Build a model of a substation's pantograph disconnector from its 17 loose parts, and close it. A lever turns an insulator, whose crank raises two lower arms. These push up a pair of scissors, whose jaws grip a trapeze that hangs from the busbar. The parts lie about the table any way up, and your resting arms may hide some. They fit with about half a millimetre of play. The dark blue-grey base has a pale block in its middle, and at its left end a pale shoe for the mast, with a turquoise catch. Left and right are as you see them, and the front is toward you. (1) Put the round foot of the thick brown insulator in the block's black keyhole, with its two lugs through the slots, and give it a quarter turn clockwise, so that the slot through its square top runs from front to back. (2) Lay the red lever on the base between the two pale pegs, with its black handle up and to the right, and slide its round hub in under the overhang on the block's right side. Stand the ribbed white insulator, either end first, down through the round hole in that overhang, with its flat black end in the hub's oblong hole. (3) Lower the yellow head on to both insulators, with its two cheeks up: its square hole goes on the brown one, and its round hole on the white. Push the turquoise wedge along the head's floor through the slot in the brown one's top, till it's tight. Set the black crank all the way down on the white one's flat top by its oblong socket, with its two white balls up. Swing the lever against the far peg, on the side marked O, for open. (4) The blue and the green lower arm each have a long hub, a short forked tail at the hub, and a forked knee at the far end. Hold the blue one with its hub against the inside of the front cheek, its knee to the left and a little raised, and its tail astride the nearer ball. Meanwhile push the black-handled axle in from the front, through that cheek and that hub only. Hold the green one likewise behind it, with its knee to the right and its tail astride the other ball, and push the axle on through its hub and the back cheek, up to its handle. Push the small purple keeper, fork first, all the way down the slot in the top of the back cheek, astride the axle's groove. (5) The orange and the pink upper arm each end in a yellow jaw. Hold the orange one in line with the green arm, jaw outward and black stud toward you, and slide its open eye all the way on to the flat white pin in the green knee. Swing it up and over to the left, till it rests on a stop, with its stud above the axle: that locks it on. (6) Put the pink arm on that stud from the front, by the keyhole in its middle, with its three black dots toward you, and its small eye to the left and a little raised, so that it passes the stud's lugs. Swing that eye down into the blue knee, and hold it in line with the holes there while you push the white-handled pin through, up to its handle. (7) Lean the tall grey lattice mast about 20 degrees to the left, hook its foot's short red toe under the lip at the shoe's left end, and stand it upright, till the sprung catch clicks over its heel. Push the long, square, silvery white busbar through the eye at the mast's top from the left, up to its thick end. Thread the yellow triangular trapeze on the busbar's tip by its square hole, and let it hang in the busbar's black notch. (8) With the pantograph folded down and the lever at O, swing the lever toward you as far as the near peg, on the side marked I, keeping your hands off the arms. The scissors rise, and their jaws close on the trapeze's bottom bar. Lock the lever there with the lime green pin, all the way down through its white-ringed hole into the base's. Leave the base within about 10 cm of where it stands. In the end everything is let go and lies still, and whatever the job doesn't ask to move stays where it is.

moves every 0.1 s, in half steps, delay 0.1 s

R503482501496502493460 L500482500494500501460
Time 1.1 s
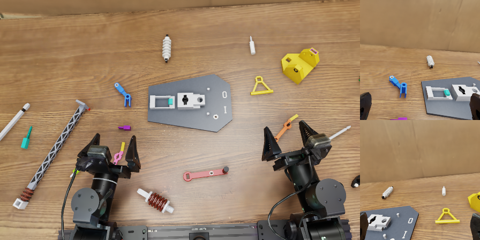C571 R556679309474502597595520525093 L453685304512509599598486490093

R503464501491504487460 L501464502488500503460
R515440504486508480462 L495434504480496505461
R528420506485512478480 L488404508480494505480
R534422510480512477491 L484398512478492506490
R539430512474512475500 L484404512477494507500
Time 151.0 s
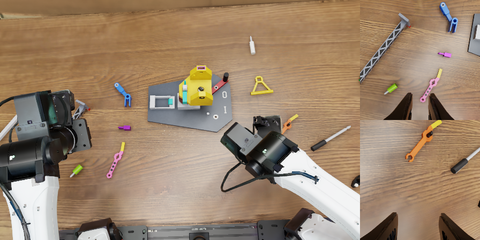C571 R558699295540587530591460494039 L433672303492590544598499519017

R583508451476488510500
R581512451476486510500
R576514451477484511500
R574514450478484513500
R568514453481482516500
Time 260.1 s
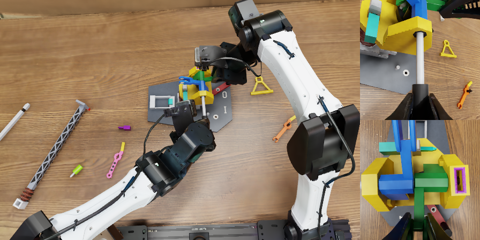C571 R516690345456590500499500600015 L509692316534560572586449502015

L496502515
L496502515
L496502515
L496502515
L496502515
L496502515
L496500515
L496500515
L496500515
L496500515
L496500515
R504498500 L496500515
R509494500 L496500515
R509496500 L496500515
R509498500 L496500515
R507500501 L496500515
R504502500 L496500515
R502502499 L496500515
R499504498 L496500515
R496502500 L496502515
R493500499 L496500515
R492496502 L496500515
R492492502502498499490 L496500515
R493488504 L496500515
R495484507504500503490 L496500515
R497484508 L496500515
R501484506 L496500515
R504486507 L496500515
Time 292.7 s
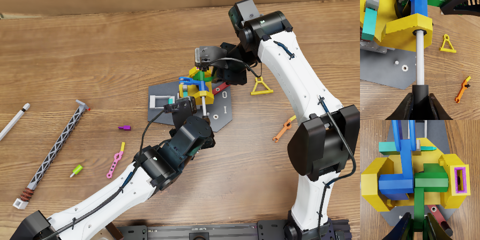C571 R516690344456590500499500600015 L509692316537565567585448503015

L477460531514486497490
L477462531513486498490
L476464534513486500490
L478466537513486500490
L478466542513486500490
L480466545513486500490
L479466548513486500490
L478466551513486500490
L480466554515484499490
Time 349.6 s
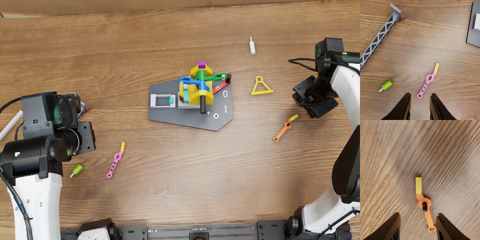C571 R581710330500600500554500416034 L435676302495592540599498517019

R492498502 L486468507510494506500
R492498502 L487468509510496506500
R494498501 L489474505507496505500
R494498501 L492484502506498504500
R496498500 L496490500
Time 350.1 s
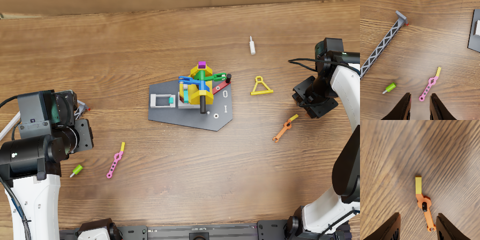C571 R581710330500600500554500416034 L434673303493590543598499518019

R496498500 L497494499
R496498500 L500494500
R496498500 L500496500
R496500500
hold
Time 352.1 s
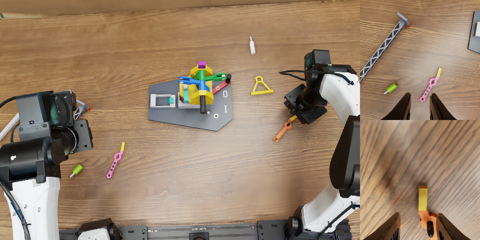C571 R578722330500600501556501417034 L434672303492590544598500518019

R505526496497502499500
R506526499
R507526496497504499500
R509526496
R508522494
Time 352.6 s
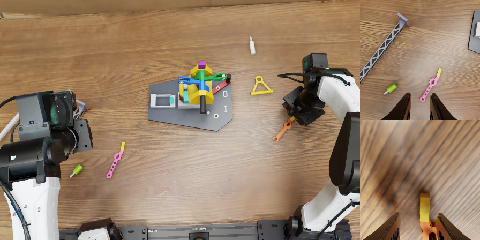C571 R578725331500600502556502417034 L434672303492590544598500518019

R508516494496504500500
R508512494
R507510496
R506512495
R507510496
R505508497
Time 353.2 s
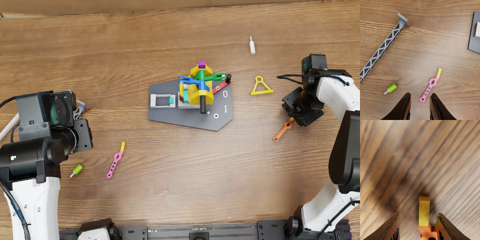C571 R578727330500600502556502417034 L434672303492590544598500518019

R505504497
R506502499
R504500500
R504500500
hold
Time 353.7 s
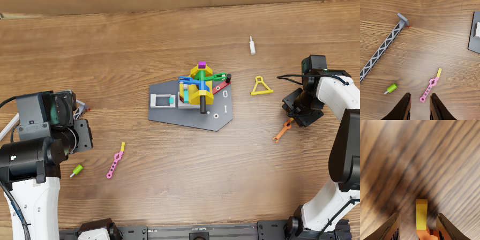C571 R579727330499600500555501416034 L434672303492590544598500518019

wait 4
R501500502500500500466
R501500502500500500466
R501500502500500500490
R501498502500500500492
R501498502500500500492
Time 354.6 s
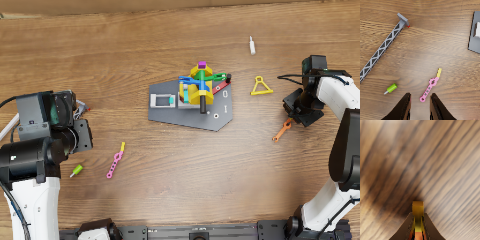C571 R579728330499600500554501416008 L434672303492590544598500518019

R501498502500500500492
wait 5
R498460519509500500492 L515478499506502499500
R496422533516500501492 L532456498514504497500
R495414522521504506492 L558454500519510497500
R493414504524508508492 L579468502516514497500
R491428487520508510492 L572486502510512497500
R488440484523508511492 L569500509506510499500
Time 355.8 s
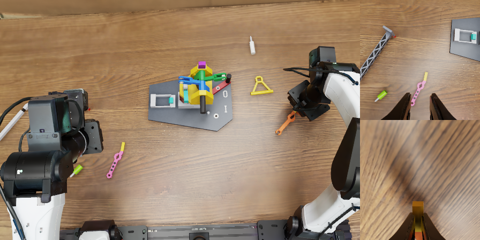C571 R580717333499600508553507415008 L444666303498585553600497508019

R482450482523508511492 L570512510505508502500
R480450486524508513492 L571520510503510501500
R480446496530508512492 L569528509501508502500
R481448498530508512492 L571532512500508504500
R480452496530508512492 L572534516500510504500
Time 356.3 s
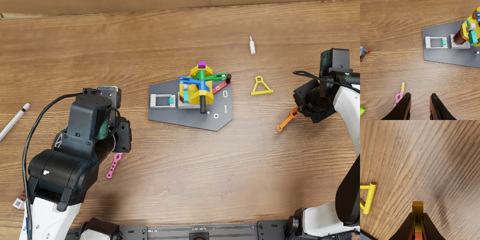C571 R578707332495597525547525415008 L463664307508579561600496492019

R477454498530506512492 L572536516501510506500
R472456498530506512492 L572534516503510505500
R470458499530504512492 L571534514503510505500
R469460500530504512492 L571536517503510505500
R469460500530504512492 L572536516504512507500
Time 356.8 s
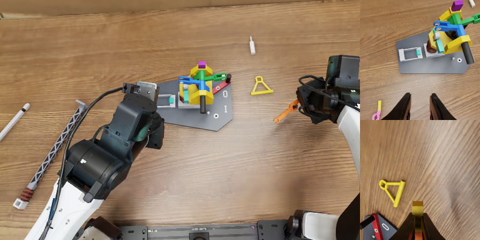C571 R577698335493589546541545420008 L481665311517574565598496479019

R470460499530504512492 L572538516504512507500
R466462499530502512492 L573540518505512506500
R464464500530502512492 L573540518505512506500
R464464500530502512492 L573542518504514509500
R466466499530502512492 L572542520506514508500
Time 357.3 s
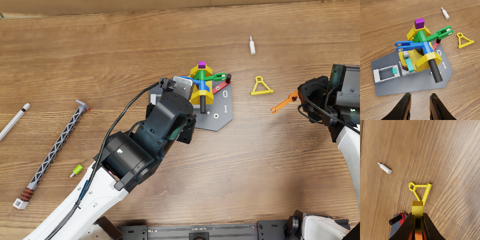C571 R575691338493577563535561429008 L497666316526568568595495469019

R466466499530502512492 L573540522508516507500
R468468498529502510492 L573538522509518509500
R467464501535508512492 L566550521509518509500
R470462502538512515492 L562556523509520509500
R471472494536514514492 L538550510503514510500
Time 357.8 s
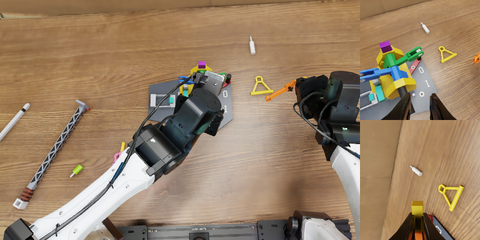C571 R570683341491558581528579446008 L513668324535559572591496459019

R475488490529516513492 L519550497497510513500
R474494493529516510492 L511540490495508509500
R475490499534516510492 L507536488495506507500
R471492501536516509492 L506540486493506508500
R470498502533514508492 L506538486493506508500
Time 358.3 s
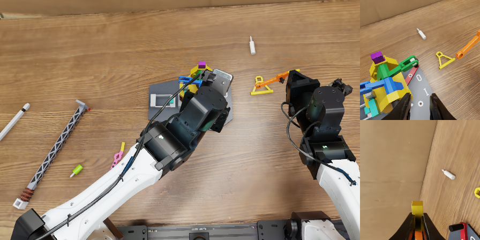C571 R564677344494532594519593469008 L516669326537557573589499455019

R464512500529512508492 L507538488493504508500
R463522498526510507492 L506530490494504505500
R471522494518510505492 L504522494495502504500
R476522492508508503492 L501506497
R480512487505506502492 L500496500
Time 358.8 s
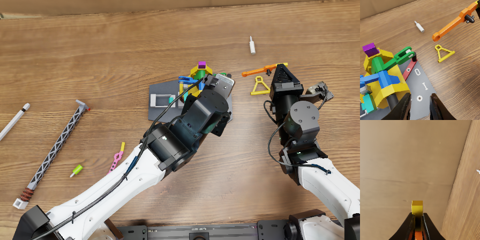C571 R556675347497508600512599492008 L517674324537560571589500453019

R480506487508504503492 L501492502502500499500
R480508487505502502492 L502488504
R480512487503502501492 L502486504
R480510487504500500492 L503482505
R480506487504500500492 L503480505503498496500
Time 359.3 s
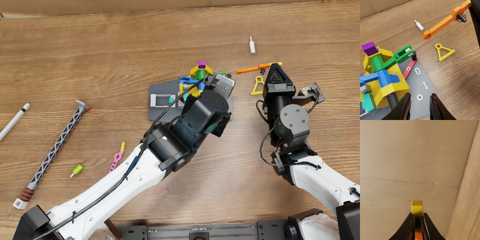C571 R552674347499502600510599498008 L517674324537561570588501453019

R485512487 L503480505
R488510486 L503478505
R491508487 L503478505
R492508488 L503480505
R492508488 L503480505
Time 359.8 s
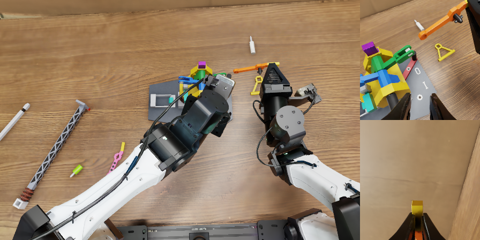C571 R551674347500500600510600500008 L517674324537561570588501453019

R492508488 L503480505
R495508489 L503480505
R496504493 L503480505
R498498496 L502486504
R499496498 L499494503
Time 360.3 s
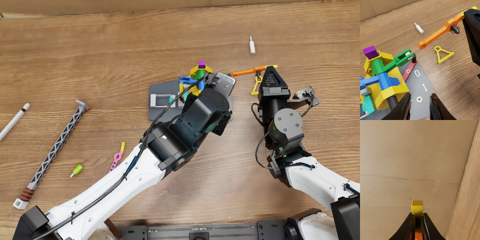C571 R550675346499501600510599499008 L517672325537560571588500453019

R501496497 L499498503
R501496497
R499496498
R500494500
R500494500
R500494500
R500494500
R500496500
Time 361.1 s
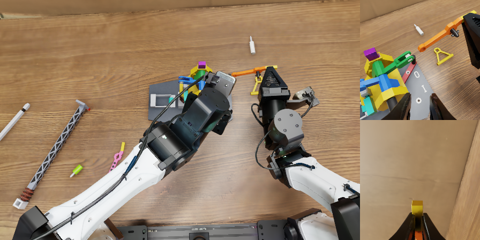C571 R550675346499501600510599499008 L517671325537559571589500454019

hold
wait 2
R495496503503500501492
R490494503
R487496504
R486500507500502500492
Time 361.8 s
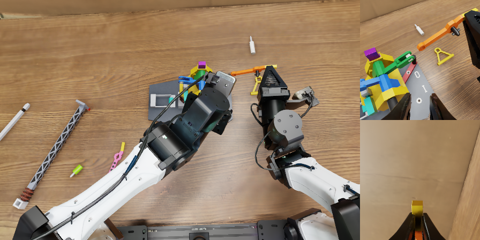C571 R549674345499499600509600501008 L517671325537560571589500454019

R487498509
R486498512
R486498513
R489498514
R492504511
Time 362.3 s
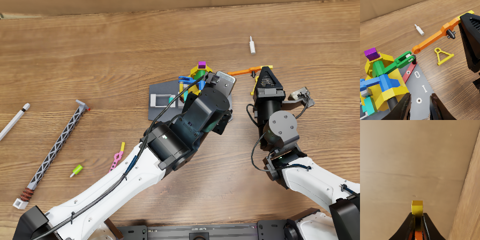C571 R547674345499499600510600501008 L517671325537560571589500454019

R495510507
R494516505496500500492
R495522504494500496492
R496520506494500496492
R498518505495500498492
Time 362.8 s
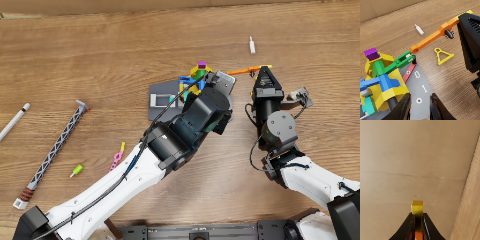C571 R546674345499498600509600502008 L517671325537560571589500454019

R498518505495500498492
R498518505495500498492
R498518505495500498492
R497514504
R499508503
R499504503
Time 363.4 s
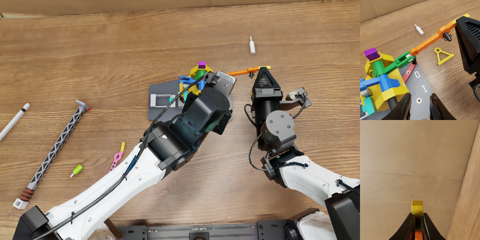C571 R546676345499500600510600500008 L517671325537560571589500454019

hold
hold
hold
hold
R500496500
R499496498
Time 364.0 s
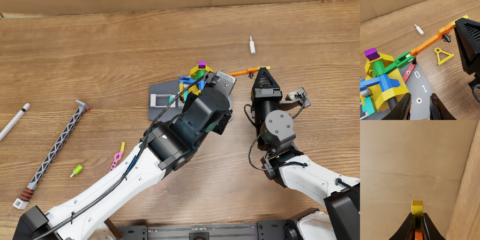C571 R546676346499501600510599499008 L517671325537560571589500454019

R497498499502502499492
R497500499
R497504499
R499504498
R496502500
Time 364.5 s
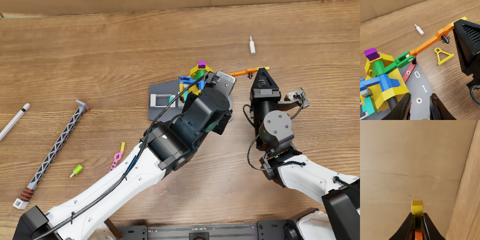C571 R545677346500500600510599500008 L517671325537560571589500454019

R493498499
R493498499
R496496500
R496496502
R498496501
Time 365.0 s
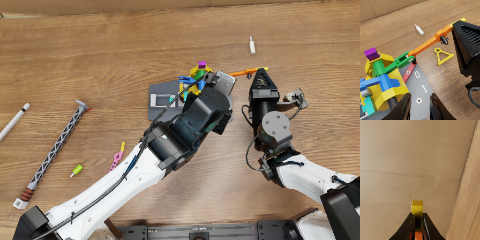C571 R545677345500501600510599499008 L517671325537560571589500454019

R498496501
R498496501
R498496501
R501496502
R500496500
hold
R496498502
R494500501503502501492
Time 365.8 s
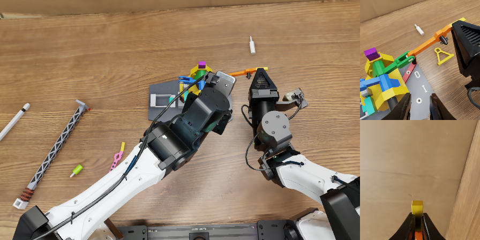C571 R544677346500500600511599500008 L517671325537560571589500454019

R489502501
R487506500
R491502500
hold
hold
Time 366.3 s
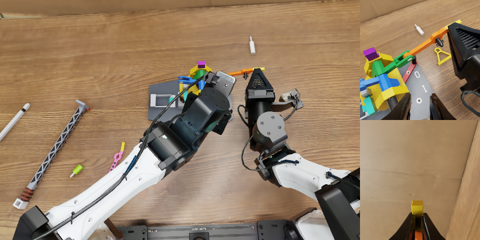C571 R543677346501500600511599500008 L517671325537560571589500454019

hold
hold
hold
hold
hold
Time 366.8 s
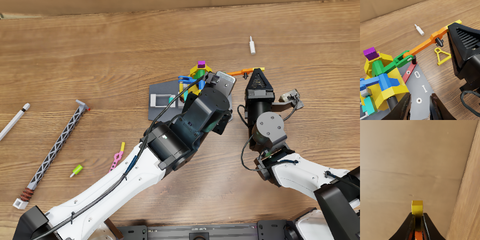C571 R543677346501499600511599500008 L517671325537560571589500454019

R497494499498498492492 L485474496499494494500
R496488502499496485492 L470448493501486488500
R496484502499496480492 L464426491503484483500
R495480498501498475492 L446436484501482484500
R491476495501498470492 L427462478496482491500
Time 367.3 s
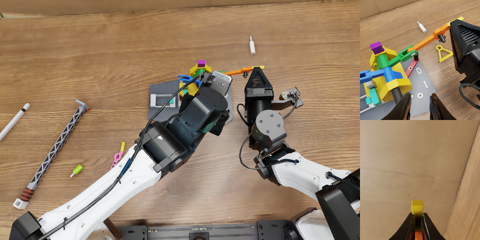C571 R542676346501500600516599500008 L514668323535561571590498457019

R490474494501500466492 L414492471489482496500
R492478493500500473492 L436502478492486497500
R492478493502500472492 L435512476490488498500
R489478492501500470492 L426524472485488501500
R488476493501502466492 L413526467483486502500
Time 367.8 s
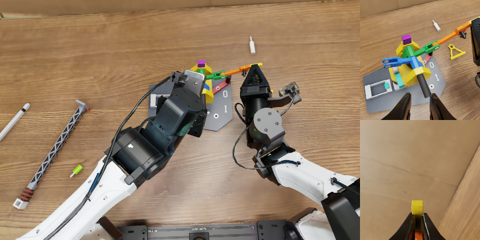C571 R540673346501500600533594500008 L500664320528564572594495467019

R486474494502502463492 L414520466485486501500
R486476494502500463492 L417522467487486500500
R486476494500500464492 L420526468485488501500
R484478495500500464492 L420528468485488501500
R484478495500500464492 L421528470485488501500
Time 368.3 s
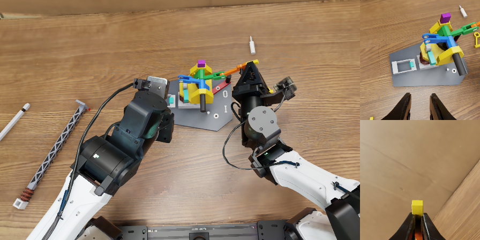C571 R537670346502499600552585500008 L481665315517571568598495480019

R482478495500500464492 L421530470485490501500
R482480495499500462492 L422530469483490502500
R482480495499500462492 L423532466483490502500
R482482495500500464492 L424530468483492502500
R479484494500500464492 L425526470485490501500
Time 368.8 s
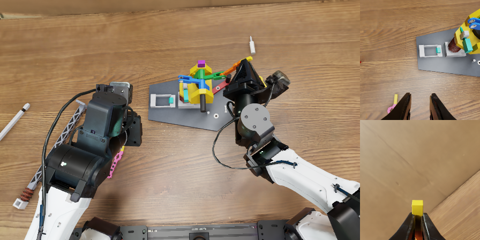C571 R532666346502499600572569499008 L460668310506578562600496496019

R480486496498500465492 L426520472486490503500
R479486499498500465492 L429516473487490502500
R479488499498500465492 L428510475487488500500
R478492500500500464492 L428506480487488500500
R478494500500502464492 L430500485488488499500
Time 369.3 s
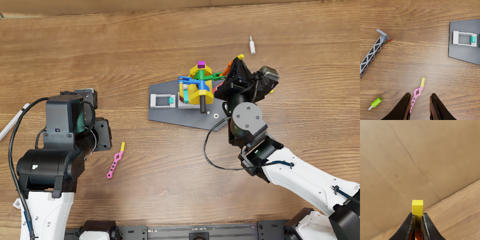C571 R527664345500500600586552500008 L441671305494585552599499513019

R473496500499502458492 L444496490489488501500
R470492499499502453492 L455490491488488499500
R469496500500502449492 L477490494493494499500
R467500501499502447492 L492494497
R467504501499502447492 L501498497
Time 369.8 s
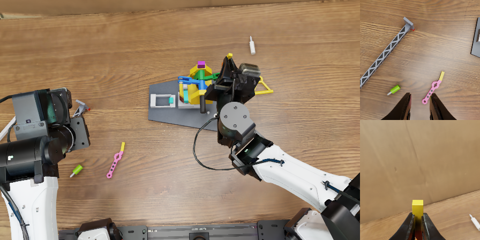C571 R521664345501500600596528499008 L432670303489589545598501522019

R467502501499502447492 L503500496
R467504501499502447492 L503498496
R467506501500502449492
R469510500500502449492
R469512500500502449492
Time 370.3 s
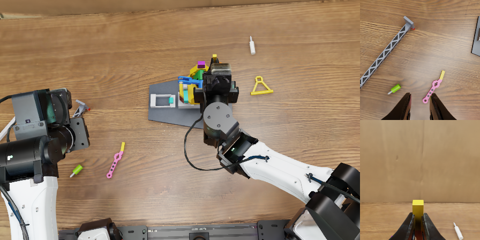C571 R514665346501500600600493499008 L432670303489589544598501521019

R470514502500502449492
R470516502500500449492
R471518501500500449492
R473520500500500449492
R473522500500500449492
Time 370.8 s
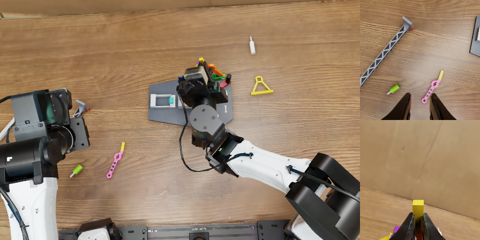C571 R507670346501501600590457499008 L432670303490589545598500521019

R474524502500500449492
R476526501500500449492
R480524501499500452492
R487516500500500464492
R489514501501500470492
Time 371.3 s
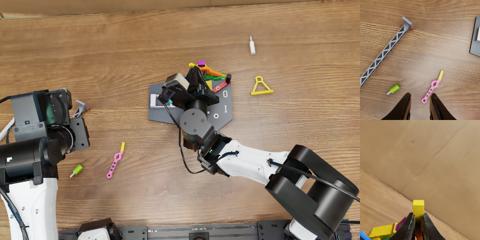C571 R503675346501501600572431500008 L432670303490589545598500521019

R492512502501502475492
R492514502499502476492
R494510501499502480492 L502506499
R494508501501500484492 L504512500497502499500
R496506500502500486492 L506518499
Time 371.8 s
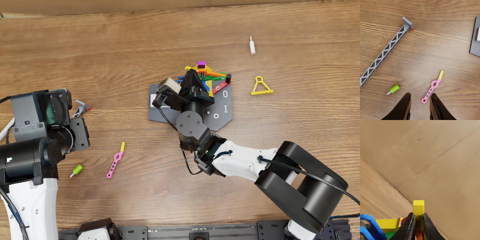C571 R501678346501501600561421500008 L432670303490589545598500521019

R496506502499500489492 L506520499495502498500
R498504501499500494492 L505520497495502498500
L504520498
L504520498
L505520497495502498500
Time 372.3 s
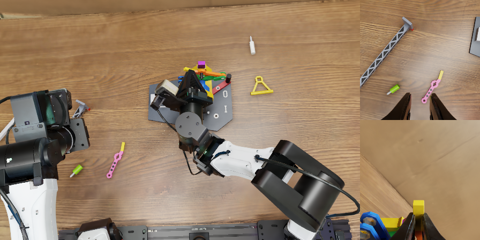C571 R500679346501501600557418500008 L432670303490589545598500521019

L505520497495502498500
L504516500
L503510501
L502504504
L502502504
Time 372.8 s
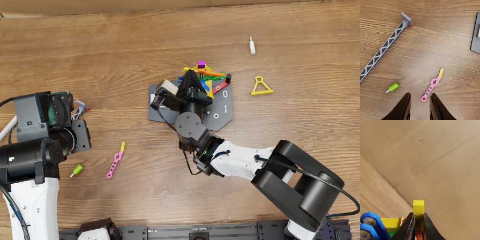C571 R500679346501501600557418500008 L433672302491590544598500521019

hold
hold
hold
hold
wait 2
R501500502500500500514
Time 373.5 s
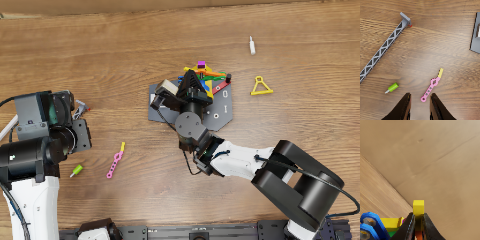C571 R500679346501501600557418500008 L433672303491590543598500520019

R503500501500500500513
R504502480500502500510
R507504461
R507504432499504503500
R512502412496504506500
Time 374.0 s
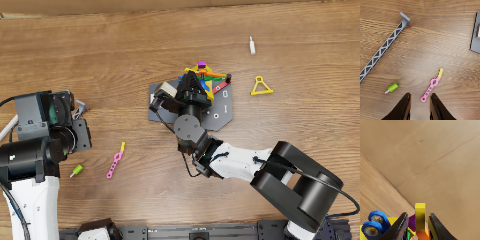C571 R499680343500501600557418501020 L433672303491590543598500520019

R518488429498506510500
R536458456494512523500
R552442474485516532500
R564428495482520545500
R564408518484522559500
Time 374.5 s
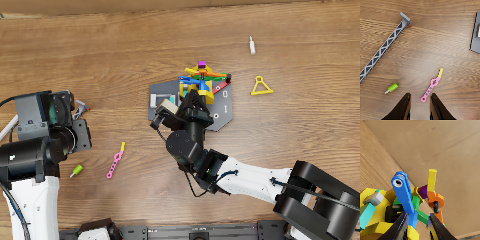C571 R503680332504517599555417512020 L433672303491590543598500520019

R569420540483522562500
R572440552480520559500
R544458536488510548500
R536468538488508544500
R543480543482506536500
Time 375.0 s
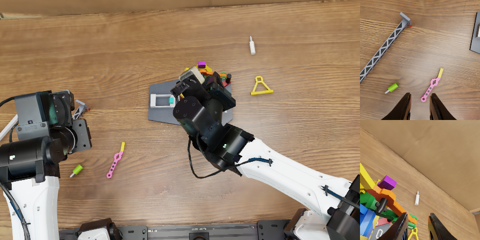C571 R515673340512534593575435514020 L433672303491590543598500520019

R543478541485506532500
R540486545485506532500
R539498548482504531500
R539502548482504527500
R538518550479504526500
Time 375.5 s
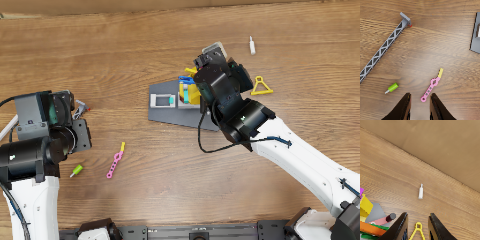C571 R525671349513547588585449514020 L433672303491590543598500520019

R539530552477504525500
R539530552478504524500
R539534552478504524500
R536536551478504524500
R537540553478504524500
